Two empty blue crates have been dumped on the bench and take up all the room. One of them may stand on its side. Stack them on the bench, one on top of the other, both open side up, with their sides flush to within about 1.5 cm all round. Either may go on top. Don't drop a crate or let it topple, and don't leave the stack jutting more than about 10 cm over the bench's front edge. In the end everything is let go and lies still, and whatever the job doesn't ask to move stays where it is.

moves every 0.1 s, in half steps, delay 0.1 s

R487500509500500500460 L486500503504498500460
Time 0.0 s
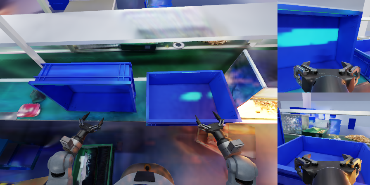C559 R586683323481526595598496520103e590696169 L425687326533528590594499466104e401695172

R474502521500500500460 L473502507506498499460
R455502530498498500463e542486522 L457506508508496497463e483476486
R445506535496496498482e559480531 L445506511510494497482e481474486
R439512536496494498493 L441512512508494499493
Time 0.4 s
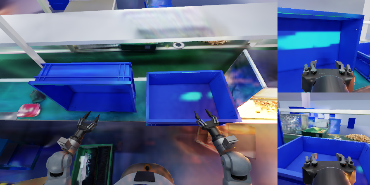C559 R579685329481528594598496520058e595695174 L418686328532521592595500467059e401693171

R441512536496496500500 L443508511508494497500
R443514536494496499500e553486553 L441506512510494497500
R443514536494494499500e566474558 L441504514510494497500
R441518532492492497500 L441508514508494497500
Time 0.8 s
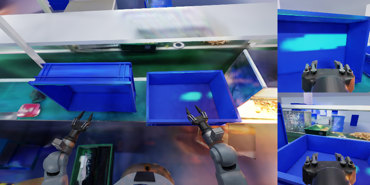C559 R568687337479532592597497524057e604694184 L407687330529514595596501471058e400693171

R445522531490494497500 L441504512510496499500
R445520533492494499500e537492571 L441506512510496499500
R445522533492494499500e549474574 L441506514508494497500
R445526529490494497500 L443506513508494497500
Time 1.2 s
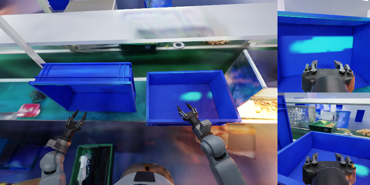C559 R556693343476539589596497528057e612692198 L396687333526507596596502474058e400695174

R444524527490492497500 L443504511510496497500
R444524527490492497500e534470581 L441504512510496497500
R447524529490494497500e530470584 L439504512508494497500
R444524527492494497500 L441504512508494497500
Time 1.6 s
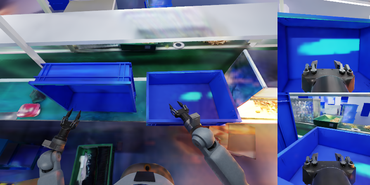C559 R544698348472547584595498532057e618687215 L385687335524500597597502476058e399697178

R444524525492494497500 L443504511510496499500
R442526522490494499500e505482576 L441506514510496499500
R444522521492494499500e499482574 L441506514508494497500
R444522519494496499500 L445506513508496497500
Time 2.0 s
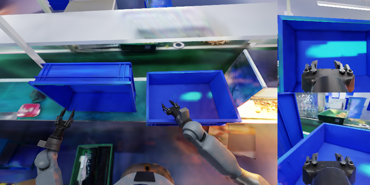C559 R533703353469552579593499537057e618685230 L373687338520492598598503480058e398700184

R439520518496496498500 L447506513510496497500
R439518512e479504556 L443508513510494497500
R447514511e481500550 L443508513510496497500
R452508507 L443506513510496497500
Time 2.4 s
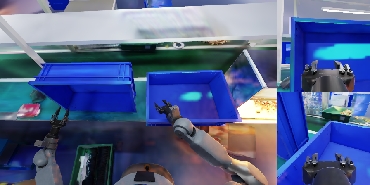C559 R521707355468554578593499538057e614686241 L363687340518484597598503482058e396702190

R456504502 L443506513510494497500
R464502501e487494535 L445508513510494495500
R468502503e496482539 L443506513510496497500
R473498507 L443506513510496497500
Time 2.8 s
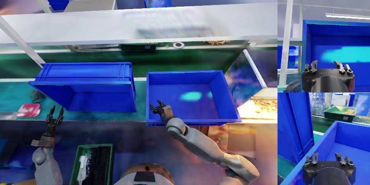C559 R513708356468554578592500538057e611687247 L352687343515476596599503486058e394703198

R470500505 L441506514512494497500
R468502503e491486535 L445508513512494497500
R470502503e498474538 L449508513512494495500
R476498498 L465506509508496497500
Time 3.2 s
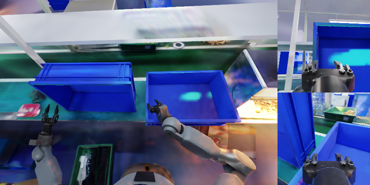C559 R509708357469554578593499537056e609684253 L341687345510467594599502490058e393704207

R478498498 L473506509506496497500
R474500498e497480528 L473502509508496497500
R474500496e501470534 L477502508508496497500
R480498498 L478504506506498497500
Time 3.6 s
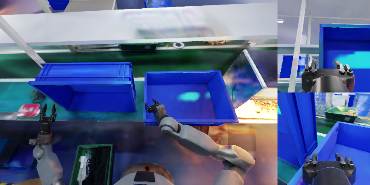C559 R505708357469554578593499538056e609681258 L336687347507462592600501493058e392705213

R484498500 L484504505506498497500
R480500498e498478526 L484502505506496499500
R478500498e499470530 L486502505506498499500
R480498498 L486504505506498497500
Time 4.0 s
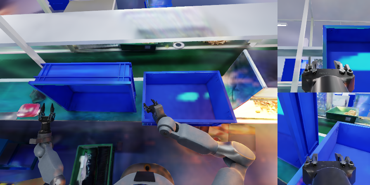C559 R503708358469554578593499537056e609678261 L333687348506457590600501494058e392705218

R484498498 L486504505
R486498497 L494502503
R490500497e499486512
R490500497e501486512
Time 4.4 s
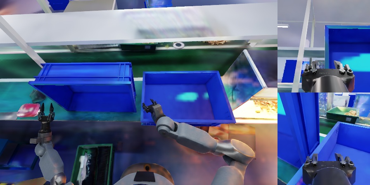C559 R502708358469554578593499537056e608676263 L331687349505456590600500495058e392705220

R492500497
R494500497
R494500497
R494500497
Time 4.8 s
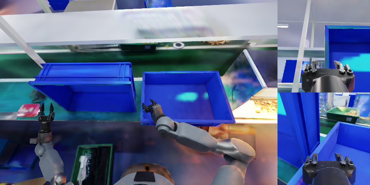C559 R501708358469554578593499538056e609675264 L331687349505456590600500495058e392705220

R496500496
R496500496
R496500498
R498500498
R499482490
R498464484
R490448477508500503500
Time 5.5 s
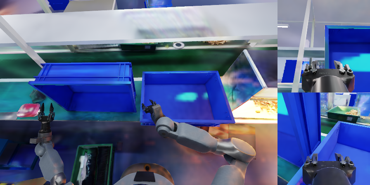C559 R501705356468555577592500538056e609674265 L331687349505456590600500495058e392705220

R483442469515502507500e506486503
R472452462519504508500e493500509
R473458466523510506500
R461472466523516506500
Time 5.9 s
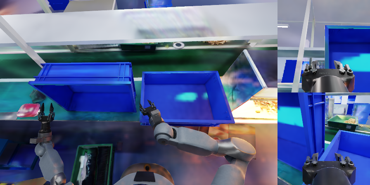C559 R495694349469542585594500535056e605676267 L331687349505456590600500495058e392705220

R457476468525518508500
R458488478525520508500 L501502508e507506515
R465494489525524506500e411584492 L501502514502500500500e508506523
R472502503524526504500e406588479 L498498524510498497500
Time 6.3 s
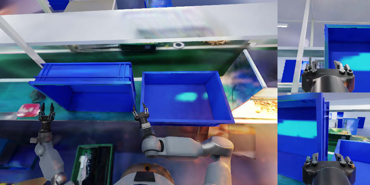C559 R485688344479521596598500521056e590688269 L332687350505456589600501495058e393705224

R479510510522526504500 L499502532512498497500
R485512530522528500500 L502506546516500496500
R486510546522528498500e409554476 L501508552520500496500
R498510562516524498500e426550465 L499510554512498497500
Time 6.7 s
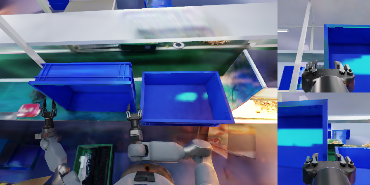C559 R479686348496502600600501504056e573700267 L333687358505445583600501494058e393703236

R510522565506518497500 L495510549
R516510547504512498500 L497504528
R512504539502508498500e478520476 L498502520
R510500539e477524470 L500504518
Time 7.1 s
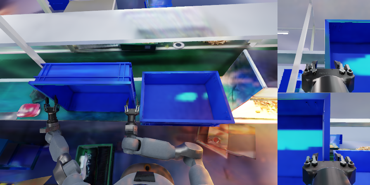C559 R479687357503499600600501497056e564705264 L332688365504444583600500496058e393699248

R516512537498506498500 L500500520
R517506531 L500500516e504490526
R512502521 L499500510
R512502519500504498480e491510485 L496498504502500496479
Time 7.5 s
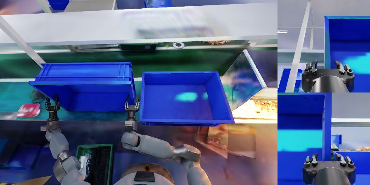C559 R479688363504500600600500496056e561707261 L332688369504444583600501496058e393697252

R510504519500502498480e490512483 L501502506500500498479
R512508519500504498486 L501502508500500500485
R514504521 L501502508
R512502521 L499500508
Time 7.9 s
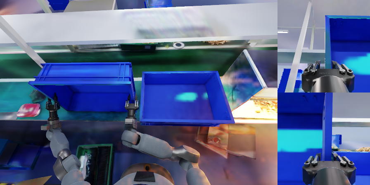C559 R479689365504500600600500496037e560708260 L333688370504444583600500495037e393696253

R514502517 L501500506
R511504509500502500463 L500500504500500500464
R511504505500502500463 L500502502500500500464
R511502505500502498475 L500500502500500500475
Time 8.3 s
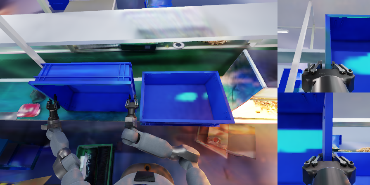C559 R480688367505500600600500495012e559708261 L332688370504444583600500495012e393696254

R506502503500502498488 L502500502500500500489
R506502503500502498488e497504492 L502500502500500500489
R506502503500502498488 L500500500500500500489
R504502502
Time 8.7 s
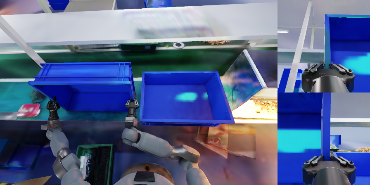C559 R480688367505500600600500495012e559708261 L332688370504444583600500495012e393695255

R504502502
R504502502
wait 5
R502490502 L500488500
R502480502 L500476500
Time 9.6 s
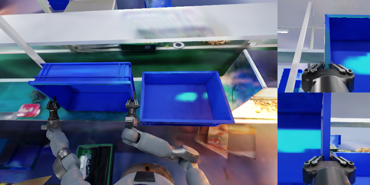C559 R480688368505500600600499495012e559708261 L333688371504445583600500495012e393696253

R502458500 L500456500
R500438498 L500436500
R498416500504498504490 L498412498506498501490
R496404500505498506490 L496400496506498501490
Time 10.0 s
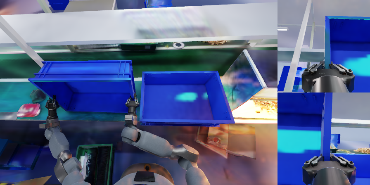C559 R481682368506502600600497494012e558707262 L333682372504447585600499494012e394700249

R496402500505498506490e478490520 L494396497506498501490
R494404499505498506490e476486522 L494396497506498503490e501504494
R496406500505498506490 L494394497506498503490e500500498
R496402500506498503490 L496396496506498501490
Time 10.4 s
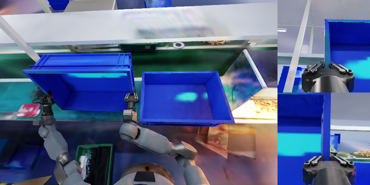C559 R481667369506503600600498494012e554704267 L334668373504448585600499494012e394701246

R498402502506498503490 L498398498
R500406502504498504490 L500398498504498502490
R504406502504498504490e497458549 L504398500500498502490
R506406501504498504490e505450554 L506400501500498504490
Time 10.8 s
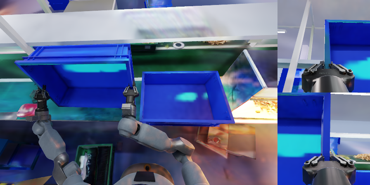C559 R483653371506503600600498494012e551700273 L335654375504450587600498494012e393701245

R506412501506498503490 L508408499502498504490
R510424501506498503490 L508420499500498502490
R506450497506498503490e508472525 L504444498
R499468492506498503490e510478519 L499462492
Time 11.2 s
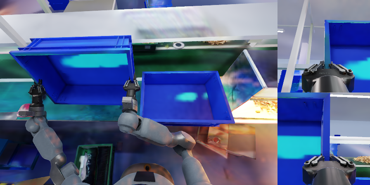C559 R485642373506502600600499494012e552694279 L337643377504453588600499495012e391700244

R495478490 L495474492
R495478490 L495476490
R495480492 L495476490
R495480492 L495474492
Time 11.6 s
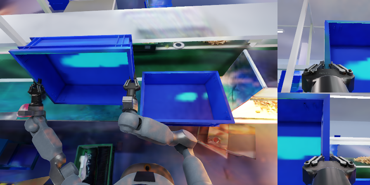C559 R485642373506502600600499494012e553692280 L337643376504453588600499495012e391699244

R495484492 L495478492
R495490494 L495486494
R496494496 L494492497
R496496498 L496496498
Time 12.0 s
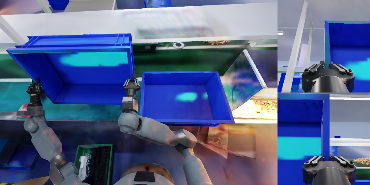C559 R485640372505500600600500495012e553692281 L337640376504451587600500495012e391699244

R498498498 L496498500
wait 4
R504482502 L502486504498500500490
R511468505 L511472507494500501490
R525450510e519458532 L525454512490500501490
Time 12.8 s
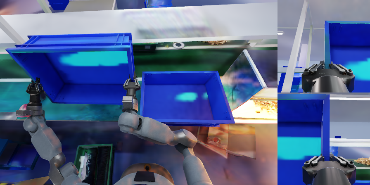C559 R485637373505500600600499495012e554690282 L338638376504453588600500495012e390699244

R535442513498500500490e532448539 L533446513488498501490
R546440514 L546452514486500501490
R551446513 L551456513484500502490
R557462513498502500490e552462517 L559466512482500502490
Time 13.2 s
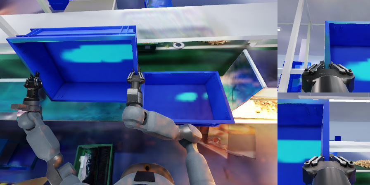C559 R494627376505501600600499495012e560682287 L346628379504463593600499495012e388697243

R561466512e564454516 L563472512482500502490
R565466510500500500490 L565480510482500504490
R569476509 L569482509482500504490
R571482509496500500490e572468495 L571488507480500504490
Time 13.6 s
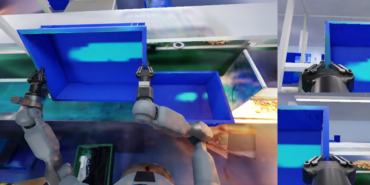C559 R507621378505503600600500495012e572676288 L359624382504476597600499495012e386696243

R569488509e578460493 L571492507482500502490e482482496
R571484507498502500490 L571494507482500502490e475478494
R571494507 L571502505480500504490
R569498509496500500490e574470477 L569504506482500504490
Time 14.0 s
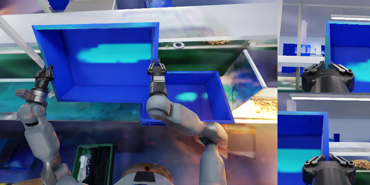C559 R520619380505506600600500495012e586670285 L372624383504491600600499496013e382691242

R565504508494500501490e578460475 L567502504486502503490e456458482
R563498506 L563504504486500503490
R563504508496500498490 L561510504484500504490
R569510508492502501490e565466464 L569518506482502504490e446424483
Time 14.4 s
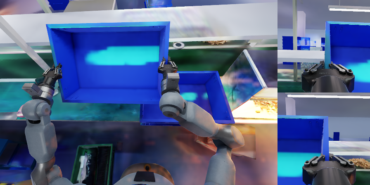C559 R533620381505509599600499495012e599665279 L385626384504503600600498496013e374682240

R571510507492502501490e568458459 L569512504484500504490e451418491
R571506507494500501490 L571510503484500504490
R571510509494500501490 L571512503484502504490
R569516509492500501490e554464453 L569514504484502504490e478434520
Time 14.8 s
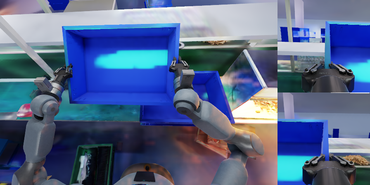C559 R547623383505514599600499495012e611659271 L399629385504516599600499496013e366667241

R569518509490500501490e554456453 L566514502484500504490e482434524
R569514508490502501490 L566510502486500503490
R565514508490502501490 L563508504488502503490
R567518508486500501490e536462458 L565512504488502501490
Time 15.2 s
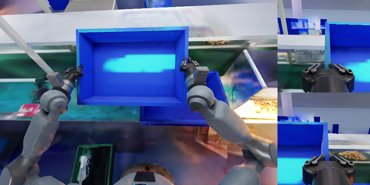C559 R560627384505522598600499495012e620653262 L412633385504528596600500496012e364656247

R571522507484502504490e536454456 L569514504486502501490
R573520507484502502490 L571512505486502501490e511458551
R571520507484502502490 L567508506488500503490
R573522505484502504490 L569512506488500501490
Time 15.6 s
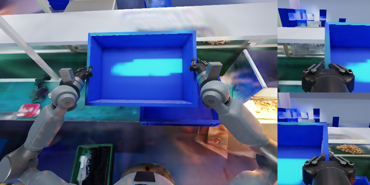C559 R574632385505533594600499495012e626646254 L425639385503539592600500496012e366648256

R571522505484502504490e521466464 L569512506488502501490
R569522504486502501490e522448462 L567512506488502501490e527472554
R569518504486502501490 L567512506488502501490
R565516504488502503490 L561510504488502501490
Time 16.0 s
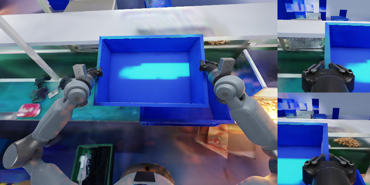C559 R586638385505544590600499496012e630638247 L438643385503549587600500497012e372644266

R560514502488502503490 L557510505490502501490
R555512503490502501490e509442473 L551510505492502501490e521464534
R553506503492502501490 L549508505492502501490e519454528
R548504501492502503490 L545502504492500503490
